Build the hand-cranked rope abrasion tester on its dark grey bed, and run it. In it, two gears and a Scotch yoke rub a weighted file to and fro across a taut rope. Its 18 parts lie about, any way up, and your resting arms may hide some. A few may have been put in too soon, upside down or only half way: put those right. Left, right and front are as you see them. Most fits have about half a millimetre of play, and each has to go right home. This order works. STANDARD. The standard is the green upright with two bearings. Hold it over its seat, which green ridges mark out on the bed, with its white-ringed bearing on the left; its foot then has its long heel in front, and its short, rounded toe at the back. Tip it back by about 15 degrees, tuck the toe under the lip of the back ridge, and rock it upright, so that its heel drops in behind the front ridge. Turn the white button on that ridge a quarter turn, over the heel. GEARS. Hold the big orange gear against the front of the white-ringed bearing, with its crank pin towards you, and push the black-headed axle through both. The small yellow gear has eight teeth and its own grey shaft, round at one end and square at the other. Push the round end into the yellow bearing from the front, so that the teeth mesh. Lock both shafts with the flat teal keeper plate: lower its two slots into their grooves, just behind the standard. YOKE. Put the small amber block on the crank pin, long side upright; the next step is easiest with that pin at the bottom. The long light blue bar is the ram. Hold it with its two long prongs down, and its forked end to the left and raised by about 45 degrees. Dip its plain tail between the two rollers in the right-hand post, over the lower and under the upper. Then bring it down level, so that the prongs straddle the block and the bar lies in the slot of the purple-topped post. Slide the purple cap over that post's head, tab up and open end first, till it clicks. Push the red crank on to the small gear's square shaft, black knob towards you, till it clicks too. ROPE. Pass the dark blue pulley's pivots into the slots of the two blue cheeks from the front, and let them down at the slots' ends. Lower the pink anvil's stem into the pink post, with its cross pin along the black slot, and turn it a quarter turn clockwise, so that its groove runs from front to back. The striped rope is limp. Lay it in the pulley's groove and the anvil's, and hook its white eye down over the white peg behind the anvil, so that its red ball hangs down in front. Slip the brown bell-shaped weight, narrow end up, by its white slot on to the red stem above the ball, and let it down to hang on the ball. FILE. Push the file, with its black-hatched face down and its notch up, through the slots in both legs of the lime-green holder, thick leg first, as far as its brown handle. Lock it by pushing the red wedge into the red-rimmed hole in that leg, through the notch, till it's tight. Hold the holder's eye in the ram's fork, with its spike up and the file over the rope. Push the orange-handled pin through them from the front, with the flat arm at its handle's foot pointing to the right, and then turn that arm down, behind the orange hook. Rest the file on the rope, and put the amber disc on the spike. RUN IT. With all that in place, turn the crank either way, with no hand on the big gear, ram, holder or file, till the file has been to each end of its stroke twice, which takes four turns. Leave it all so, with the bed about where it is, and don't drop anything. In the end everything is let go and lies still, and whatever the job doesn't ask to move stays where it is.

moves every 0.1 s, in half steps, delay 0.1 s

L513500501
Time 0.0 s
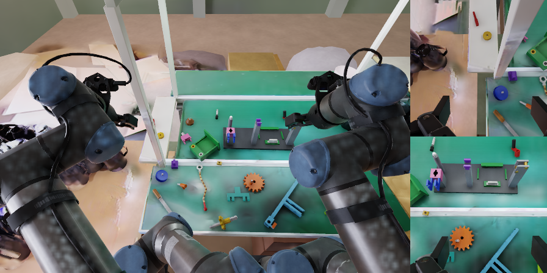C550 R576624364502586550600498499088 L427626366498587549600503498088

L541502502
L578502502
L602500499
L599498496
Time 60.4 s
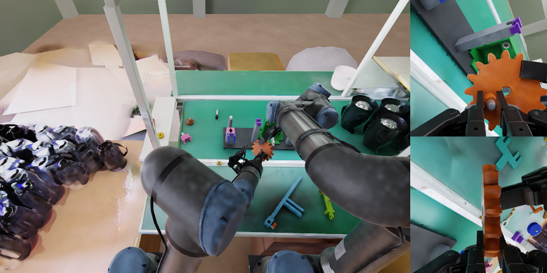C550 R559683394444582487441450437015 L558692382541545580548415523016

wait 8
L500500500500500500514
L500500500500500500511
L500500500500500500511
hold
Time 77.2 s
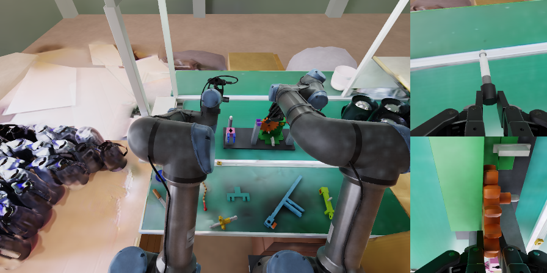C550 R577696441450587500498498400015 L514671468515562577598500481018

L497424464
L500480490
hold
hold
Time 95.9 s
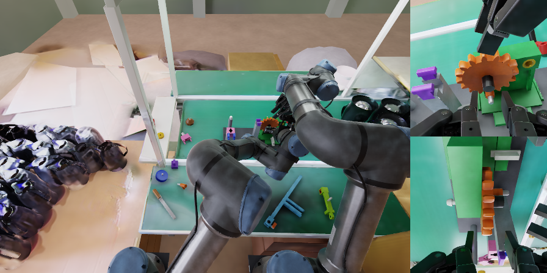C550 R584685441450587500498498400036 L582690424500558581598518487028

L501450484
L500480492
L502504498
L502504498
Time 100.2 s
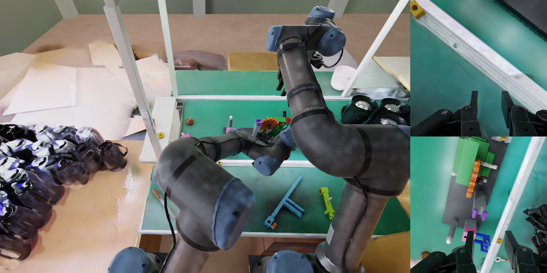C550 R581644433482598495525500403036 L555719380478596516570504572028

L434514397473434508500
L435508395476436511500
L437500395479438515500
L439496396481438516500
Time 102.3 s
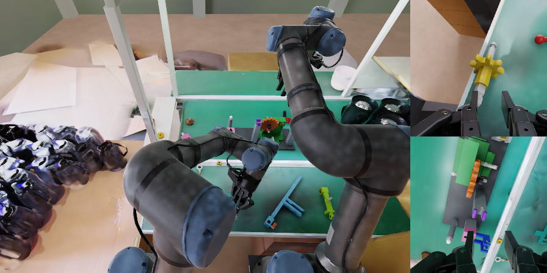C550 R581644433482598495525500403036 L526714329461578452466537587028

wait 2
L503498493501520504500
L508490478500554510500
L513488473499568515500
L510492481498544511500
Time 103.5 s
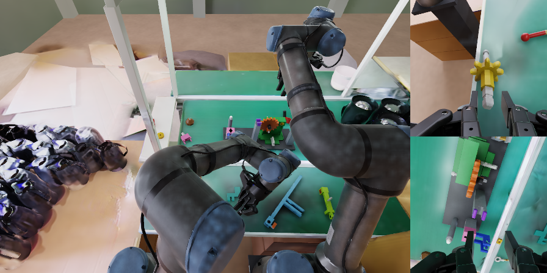C550 R581644433482598495525500403036 L528712325443575467492535593028

L486520491500500500514
L481526488500500500513
L481522490
L481522490
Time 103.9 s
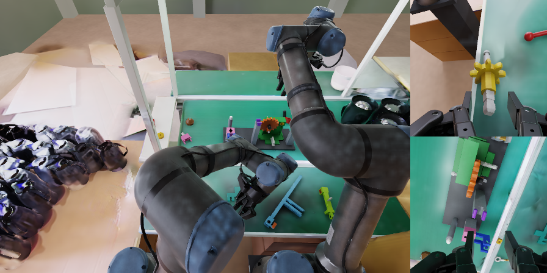C550 R581644433482598495525500403036 L525717323443575467492536593042

L482522492
L489514494
L489514494
L486516493
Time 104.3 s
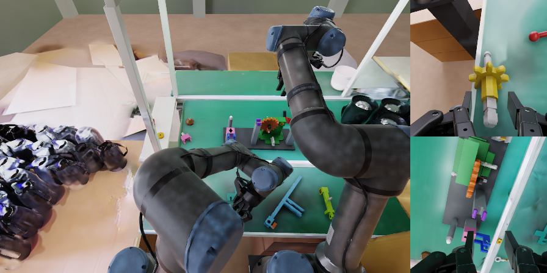C550 R581644433482598495525500403036 L523720322443575467492536593042

L480522490
L481522490
L484518493
L491510498500502500460
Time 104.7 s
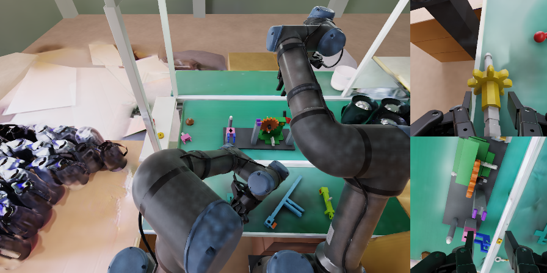C550 R581644433482598495525500403036 L519724320443575467492536593042

L496502501500502500460
L500498500500502500460
L502498500500500500476
L502498500500500500479
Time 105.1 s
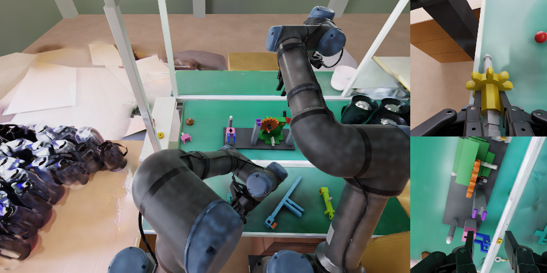C550 R581644433482598495525500403036 L519724320443575467493536593021

L502498500500500500479
L500500500502500500479
hold
hold
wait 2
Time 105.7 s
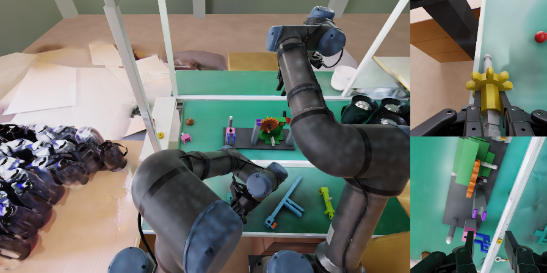C550 R581644433482598495525500403036 L519724320443575467493535593021

L500472500
L500444500
L502444502502508491490
L503466504507518482490
L503484504509526476490
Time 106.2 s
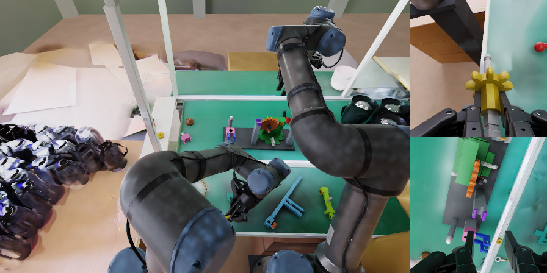C550 R581644433482598495525500403036 L519717320445578471499534594021

L501486504511530475490
L500488502512530477490
L500488502512532477490
L502486502512530477490
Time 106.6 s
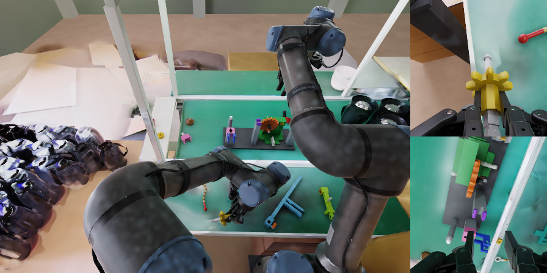C550 R581644433482598495525500403036 L519714321453587486521526594021

L503484504514532477490
L502482502514532479490
L500480502516532480490
L500478502517532482490
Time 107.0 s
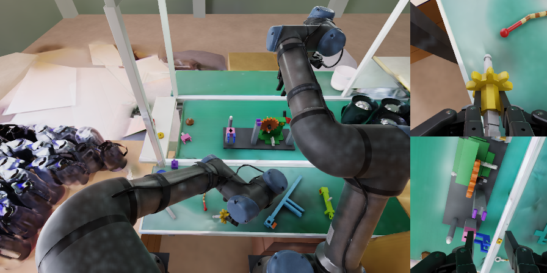C550 R581644433482598495525500403036 L520711321465594502542514590021

L498478502517532482490
L500486500510520490490
L500494498505508495490
L500500500
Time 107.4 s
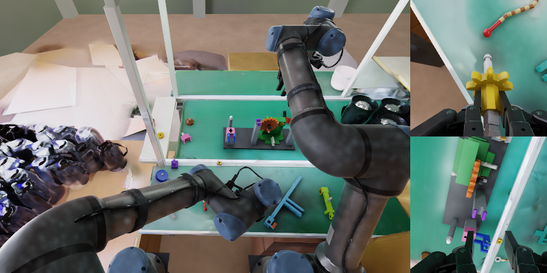C550 R581644433482598495525500403036 L520708321473595514555503584021

hold
hold
hold
R504500501500506500500
R521500502500518498500
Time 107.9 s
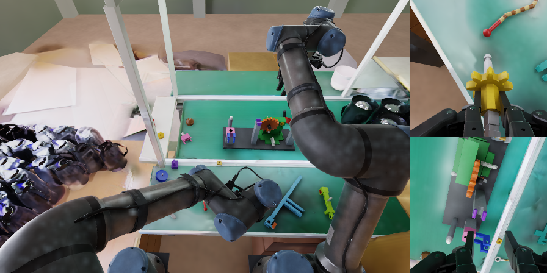C550 R581644433482598495524500403036 L520708321473595514555503584021

R542500504500538498500
R562500503500554498500
R574500503502568500500
R580498500502572500500
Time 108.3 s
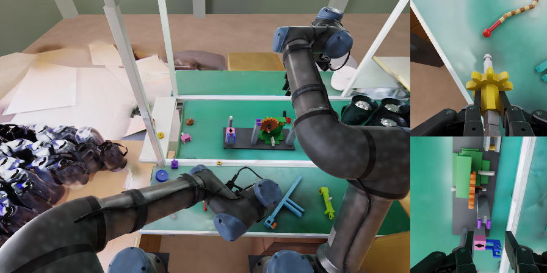C550 R590644434482598500495499400036 L520708321473595514555503584021

R579498498500572500500
R573496497500564500500
R561498498500552502500
R540498496500534502500
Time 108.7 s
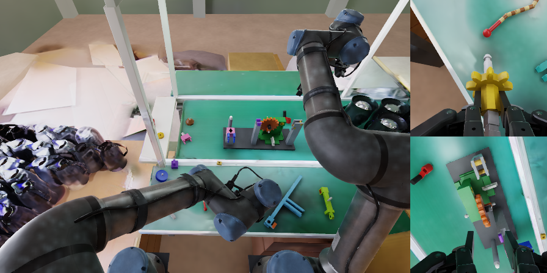C550 R604644434484598508455500411036 L520708321473595514555503584021

R518498498500516502500
hold
hold
hold
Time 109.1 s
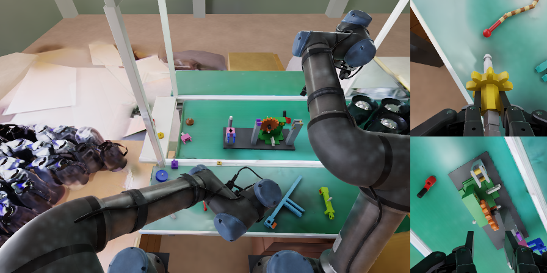C550 R606644434484598509449499414036 L520708321473595514555503584021

hold
L508500507500502500490
L526498525504506497490
L552494554507514492490
L579490586512520489490
L603488611516528488490
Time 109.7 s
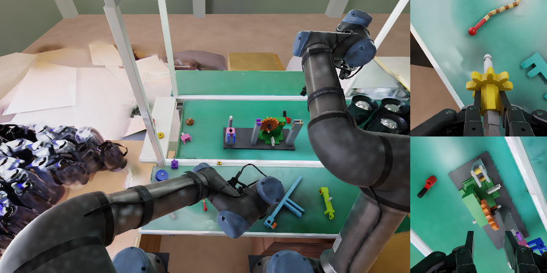C550 R606644434484598509449499414036 L530707332479596521562496578021

L622486632522532487490
L635484649526536486490
L644484662530538488490
L650484669535538491490
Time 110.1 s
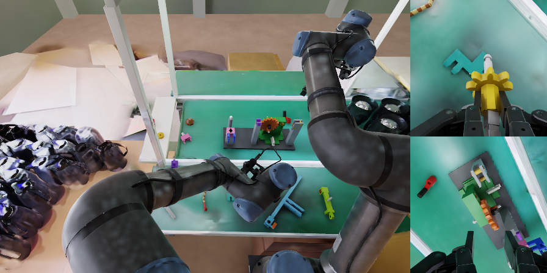C550 R606644434484598509449499414036 L551704355492592537575481563021

L648486669539538492490
L642488669542538493490
L632492660542536497490
L619496651543532501490
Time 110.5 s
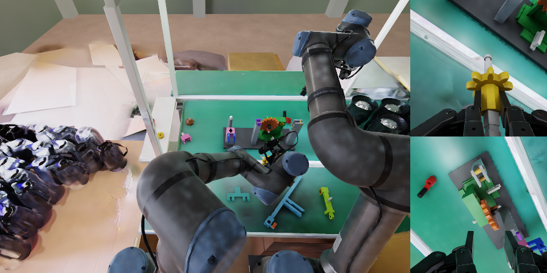C550 R606644434484598509449499414036 L577702386508580560586465536021

L604502638544528503490
L587506623544526503490
L571508606540522504490
L557512588536516505490
